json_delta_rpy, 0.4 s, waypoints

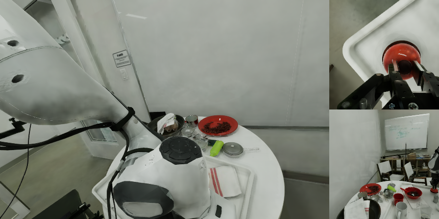R 398 -315 74, -3 1 -100, 46 89 -1, 23. Camera 290 -461 566, 57 72 -39, 70 -68 -24

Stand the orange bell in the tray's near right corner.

{"arm": {"position": {"x": 10.1, "y": -6.9, "z": -19.9}, "rotation": {"roll": -1.0, "pitch": -1.6, "yaw": 0.5}, "grip": 0.00}}
